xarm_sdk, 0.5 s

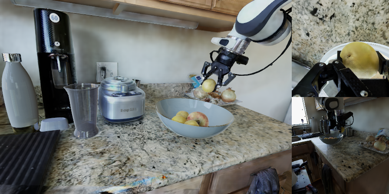R 558 138 170, 25 23 -94, -90 -31 -31, 55. Camera 79 658 307, 87 -38 -30, -39 -92 6
arm.set_servo_cartesian([557.9, 137.9, 170.0, -161.6, 7.6, -68.7])
arm.set_gripper_position(532)

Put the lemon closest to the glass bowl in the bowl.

arm.set_servo_cartesian([547.5, 211.9, 88.3, -170.9, -6.6, -54.4])
arm.set_gripper_position(142)
